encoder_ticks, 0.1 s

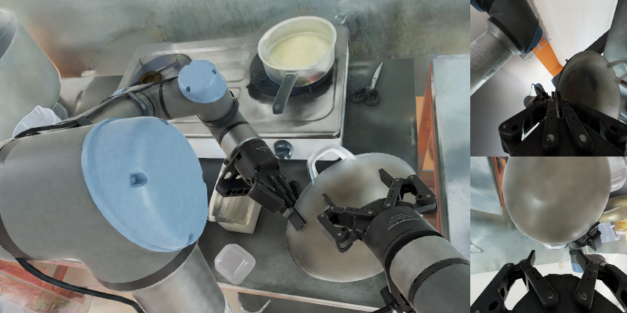R joints 10 -48 -152 -36 33 -131, 308 2 309, 78 46 -43, -51 86 0, 87. L joints -79 -105 -109 -138 61 -55, 271 89 241, -75 -65 -12, 49 -42 -76, 5. Camera 11 -23 843, 51 34 -79, 20 -94 -27
2159,1507,321,1644,2421,559,87,1153,849,811,478,2738,1421,5

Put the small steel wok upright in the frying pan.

2163,1516,322,1629,2419,566,88,1153,849,811,478,2738,1421,0
